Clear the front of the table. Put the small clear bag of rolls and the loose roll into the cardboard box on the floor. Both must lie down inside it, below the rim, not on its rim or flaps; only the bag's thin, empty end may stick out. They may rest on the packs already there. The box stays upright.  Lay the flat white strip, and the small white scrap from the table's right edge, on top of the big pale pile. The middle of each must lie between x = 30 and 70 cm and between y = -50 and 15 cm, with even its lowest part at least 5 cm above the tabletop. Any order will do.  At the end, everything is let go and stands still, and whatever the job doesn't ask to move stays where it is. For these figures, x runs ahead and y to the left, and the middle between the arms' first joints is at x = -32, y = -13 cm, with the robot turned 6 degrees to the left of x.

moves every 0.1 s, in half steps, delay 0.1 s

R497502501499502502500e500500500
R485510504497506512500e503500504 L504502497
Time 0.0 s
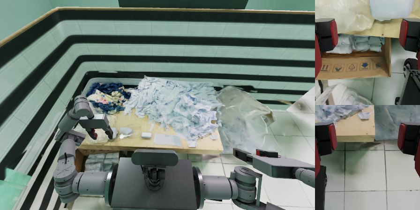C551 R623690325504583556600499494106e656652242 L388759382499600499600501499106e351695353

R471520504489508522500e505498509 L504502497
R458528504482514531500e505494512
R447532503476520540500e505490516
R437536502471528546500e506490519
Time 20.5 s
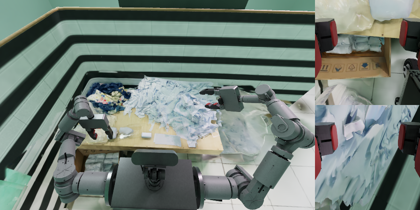C551 R595714445451566557455425548106e635623317 L388759382499600500600501499106e351695353

R348538437508432457500e436486535
R326556410510414447500e417486542
R322570386510400443500e400490545
R334582367511390441500e387496545
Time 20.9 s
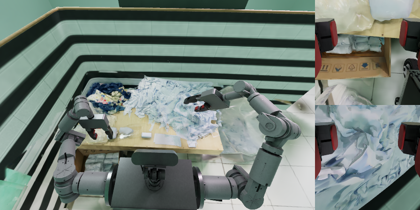C551 R563723431450579536418444509106e621620323 L388759382499600500600501499106e351695353

R355590355512384439500e379502538
R381588352511382441500e376508530
R409584359509386446500e377516524
R435576374506394452500e384520514
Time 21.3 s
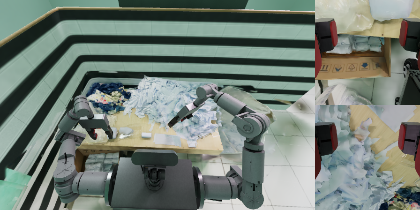C551 R534741401470595508426483435106e597621331 L388759382499600500600501499106e351695353

R453564392504404460500e396524507
R466550414502420468500e415522501
R479534438503442477500e438518499
R488520465501466485500e463512498
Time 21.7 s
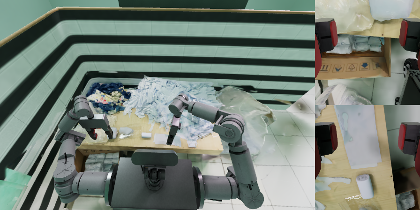C551 R524753380495600500478499402106e578625332 L388759382499600500600501499106e351695353

R495508487501486494500e485506499
hold
hold
hold
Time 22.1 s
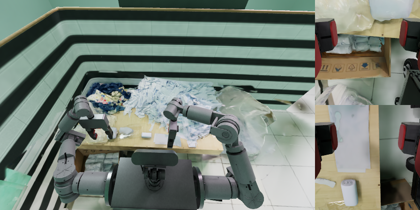C551 R523755376500600500489500401106e574627332 L388759382499600500600501499106e351695353

hold
R495508502
R490518506
R488522507e506524525
R491522505e510528529
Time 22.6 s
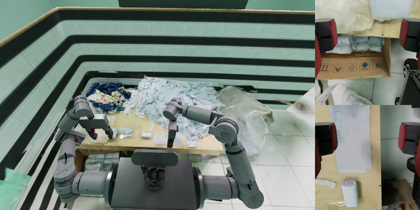C551 R523757377500600500489500401106e573628333 L388759382499600500600501499106e351695353

R494514504
R496512503
R495516502
R496516503e512522521
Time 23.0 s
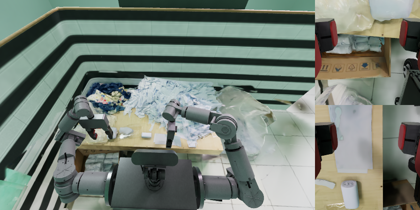C551 R521760378500600500489500401106e574632337 L388759382499600500600501499106e351695353

R496514503e516526526
R496512503500498500500
R499512502
R497512501
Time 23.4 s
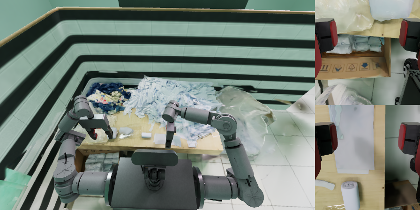C551 R520763379500600500490500401106e575636341 L388759382499600500600501499106e351695353

R497510501e512520517
R499510502e515522519
R499510502
R500508500
